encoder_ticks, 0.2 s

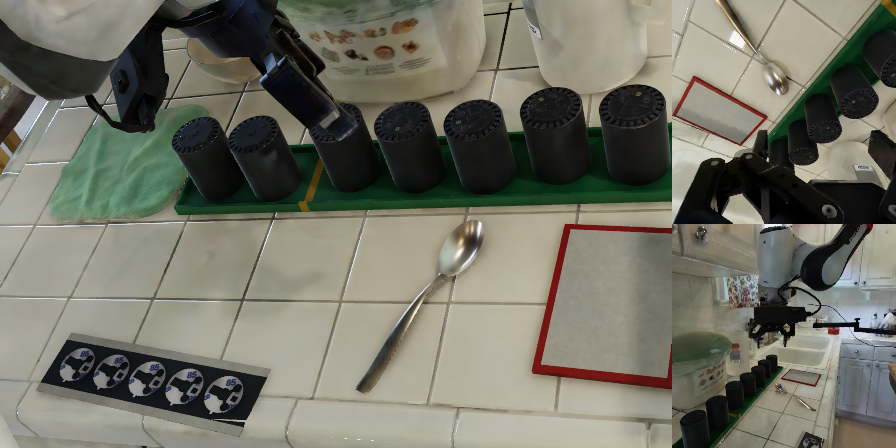R joints -14 16 32 -125 -41 137 105, 562 116 214, 19 -28 -94, 84 54 0, 88. Camera 0 -202 708, 60 39 -70, 24 -92 -31
1885,2228,2413,624,1581,3611,3241,88

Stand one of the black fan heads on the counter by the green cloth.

1980,2430,2365,828,1505,3545,3319,88
